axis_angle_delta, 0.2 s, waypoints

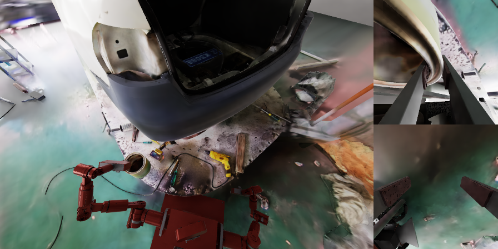R 376 -400 -307, 2 2 -100, 2 -100 -2, 94. L 341 553 188, 45 7 -89, -14 99 0, 17. Base. Head 28 24. Camera 178 53 1093, 53 12 -84, 22 -98 -1

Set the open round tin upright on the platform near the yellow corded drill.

right rotation: -0.32 0.93 -0.17 0.1
left position: 1.1 -4.2 1.7; rotation: -0.01 0.00 -1.00 3.9; gripper: 0.0
base: 0.0 0.0 0.0
